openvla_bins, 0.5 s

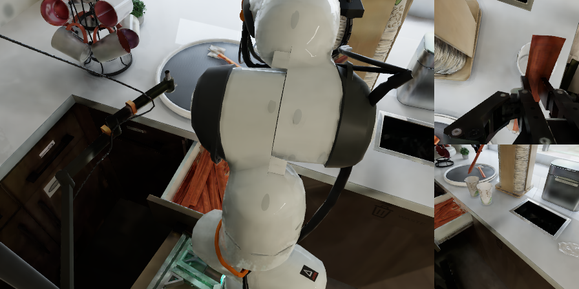R 291 -213 909, 37 63 68, -11 76 -64, 17. Camera 855, -1 -63 -78

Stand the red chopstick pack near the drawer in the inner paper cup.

165 135 107 124 157 114 0
